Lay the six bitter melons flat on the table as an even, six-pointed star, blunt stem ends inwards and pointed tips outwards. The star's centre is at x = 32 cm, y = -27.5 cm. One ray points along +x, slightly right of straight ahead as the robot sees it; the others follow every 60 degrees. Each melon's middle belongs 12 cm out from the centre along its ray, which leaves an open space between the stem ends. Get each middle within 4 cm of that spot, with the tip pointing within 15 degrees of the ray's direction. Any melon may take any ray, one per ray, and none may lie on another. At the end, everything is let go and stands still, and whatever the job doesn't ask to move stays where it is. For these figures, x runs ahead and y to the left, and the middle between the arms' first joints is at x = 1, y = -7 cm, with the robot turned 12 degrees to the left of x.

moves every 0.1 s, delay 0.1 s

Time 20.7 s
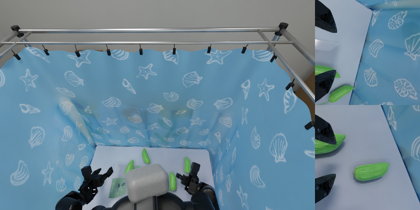C550 R535806330490590543593523473068e567752228 L401779343512562578597477504079e373719213

R458517501495480496511
R474516502497488498500
R486511503499494500500
R495507499
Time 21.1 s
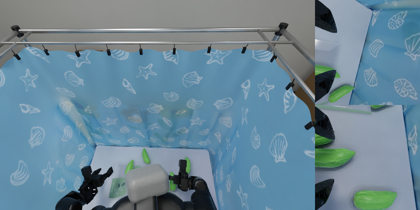C550 R522812331486592536598518493083e570757241 L401779343512562578597477504079e373719213

R497503499
R498501498
R498500498
R498500498
R498500498
hold
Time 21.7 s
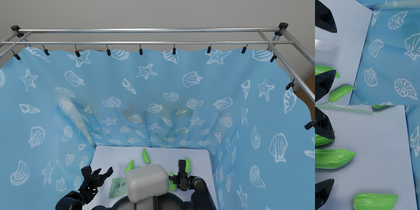C550 R522813331486592535598518494083e570757242 L401779343512562578597477504079e373719213

hold
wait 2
R500508499500500499488
R500516499500499499488
R498525499499499500490
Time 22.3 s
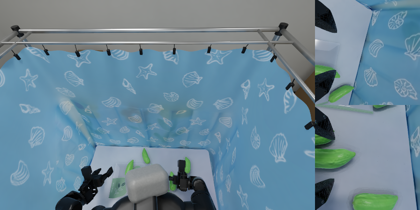C550 R521815331486592536598517495079e570757242 L401779343512562578597477504079e373719213

R497529501
R497523501
R497514502
R499506503500501500460
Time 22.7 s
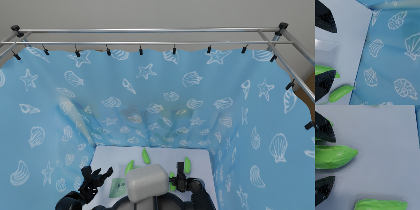C550 R521824331486593535599517496072e569757242 L401779343512562578597477504079e373719213

R499501502500501500460
R499499502500500500460
R500499502500500501475e504499502
R500500501500500500475e505498501
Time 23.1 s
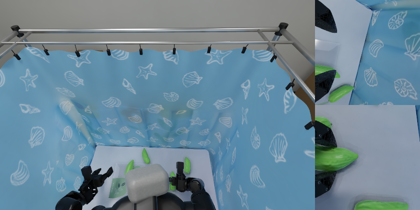C550 R520825331486593534598517495050e569757242 L401779343512562578597477504079e373719213

R501501501500500500475
hold
hold
hold
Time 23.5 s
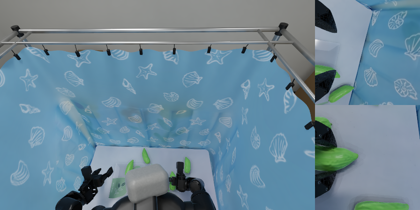C550 R520825331486593534598517495050e570757243 L401779343512562578597477504079e373719213

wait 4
R500490500
R500480500
R501466502501501500490
R503458503
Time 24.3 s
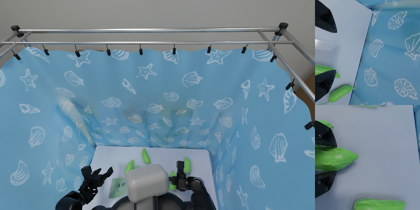C550 R520820331486593534598517495050e571757243 L401779343512562578597477504079e373719213

R516463505500507500490
R529472507499513499490
R547486507498522499490
R558496507497528499490e513489485
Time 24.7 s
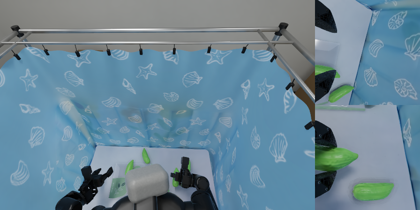C550 R529807333490593534597517481050e571757243 L401779343512562578597477504079e373719213

R569501506497534499490e512488482
R572500506499534498490
R572501505500534498490
R570502506501535498490e497498492
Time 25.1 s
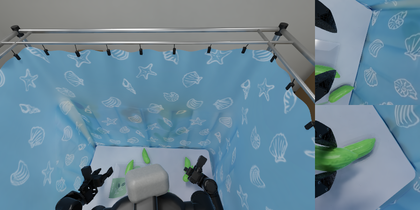C550 R555806337507594533577516439050e573754238 L401779343512562578597477504079e373719213

R559510505502529498490e501497495
R546517503502521498490
R527527500501513500490
R515532500500507500490
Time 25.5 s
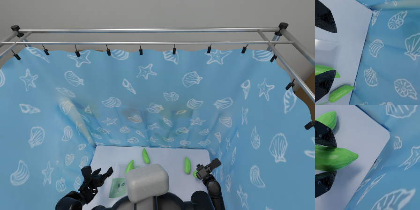C550 R577810340521593531550517415050e571754236 L401779343512562578597477504079e373719213

R505532498e503498499
R499531498e506497499
R498523497
R498516496
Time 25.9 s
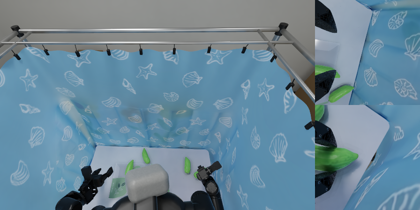C550 R580822341523592530546517413050e571754236 L401779343512562578597477504079e373719213

R499507498
R498503499
R498501499
R498501499
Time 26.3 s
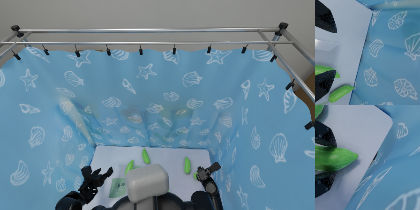C550 R580824340523593530546517413050e571754236 L401779343512562578597477504079e373719213

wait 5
R500500500500500500522
R500499500500500500522
R499489497500500500519
R498479495500500500508
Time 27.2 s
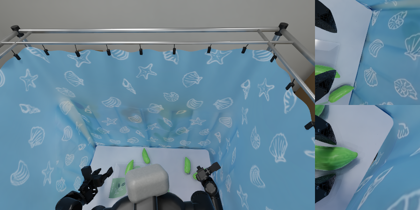C550 R580824340523593530546516413066e571754235 L401779343512562578597477504079e373719213

R497466494e510491491
R495458493502499500500e512489490
R484463503505497499513
R474472511507496498513
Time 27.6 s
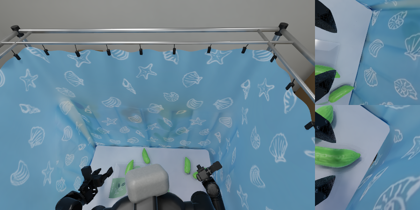C550 R577811338523592531547518414072e573752233 L401779343512562578597477504079e373719213

R455486524509492499510
R444495534511489499500e489511513
R435499537509486500500e490514522
R431500536507484499500
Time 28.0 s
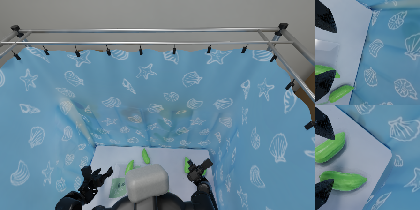C550 R560805348521587545557527422083e569755236 L401779343512562578597477504079e373719213

R430499536505481498500
R429500534502480499500
R431499532500478499500
R431498530499476498500
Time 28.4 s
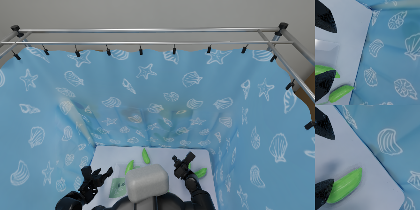C550 R532806360509584553576529442083e565761250 L401779343512562578597477504079e373719213

R431498528497474498500
R431497526495472499500
R432496524495469500500
R433496523494467501500
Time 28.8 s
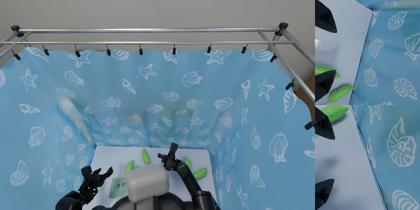C550 R504807369490587547593525474083e560762274 L401779343512562578597477504079e373719213

R435498520494466503500
R437498519495465505500e489468574
R449506514497471505500e490468560
R461513512498478504500
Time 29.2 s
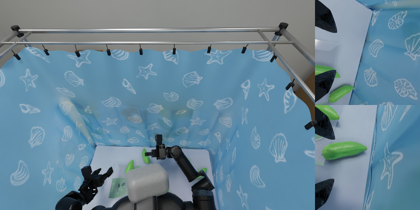C550 R476807375464589529593532518083e555754300 L401779343512562578597477504079e373719213

R477515505498488502500
R489510504499495500500
R496506502
R499502501e503496504
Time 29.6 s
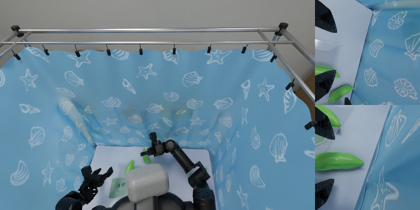C550 R467812377458588521588535532083e551748311 L401779343512562578597477504079e373719213

Re504497503
R502500501
hold
hold
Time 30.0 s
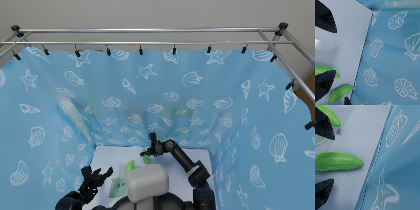C550 R467812377458588521588535532083e551747312 L401779343512562578597477504079e373719213

R499507500
R498515500
R494525499501500499492
R491530498500501499493
R492525495499500500488
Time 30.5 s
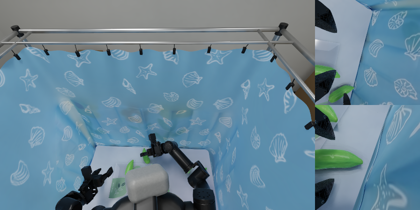C550 R465819378458588522588534532080e550748311 L401779343512562578597477504079e373719213

R495517497499500500491
R498507499500500500460e503496504
R498501499500500500460e505495505
R502500501501499499461
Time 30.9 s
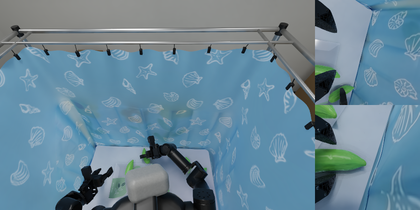C550 R463824377458588521588535531055e548748312 L401779343512562578597477504079e373719213

R501500501500500499479
R500500500500500500479
R500500500500500500479
hold
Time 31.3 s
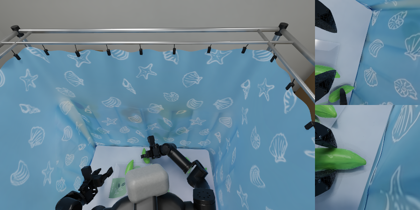C550 R463824377458588522588534532047e549747312 L401779343512562578597477504079e373719213

R500490500
R500481500
R500466501501499500490
R502457502
R509460503504492497490
